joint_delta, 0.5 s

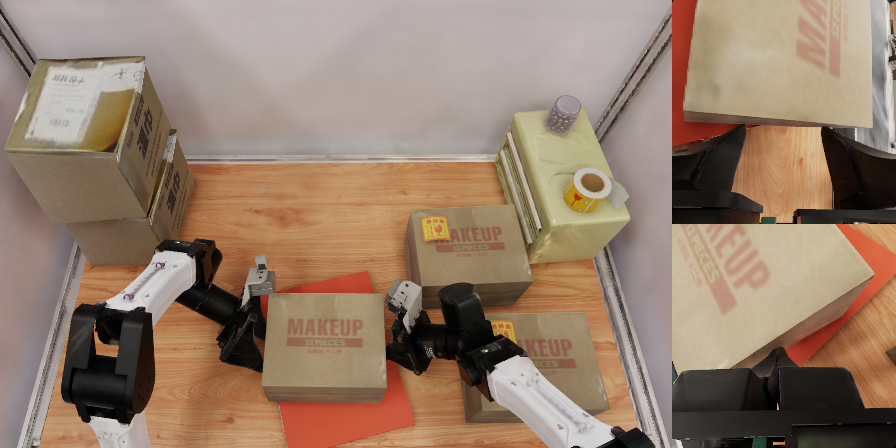R joints 23 83 40 -5 -40 -12, 262 -89 87, 24 79 -57, 82 -48 -32, 0. L joints -8 118 79 -75 60 72, 268 135 80, -31 -83 -46, -79 -5 62, 87. Camera -6 -5 1027, 49 1 -87, 0 -100 -1

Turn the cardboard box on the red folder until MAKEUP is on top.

R458467509398505425513 L533513513442475580501
